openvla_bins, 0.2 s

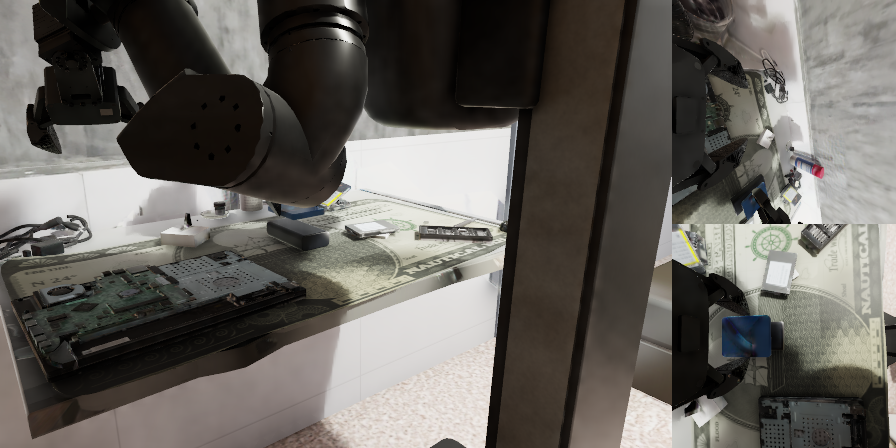R -81 -23 986, -1 96 27, -79 16 -59, 79. L -354 -107 727, -30 38 88, 93 -11 36, 92. Camera 306, 0 -96 -27

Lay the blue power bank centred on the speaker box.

129 128 128 128 129 128 106 128 128 128 128 128 128 255
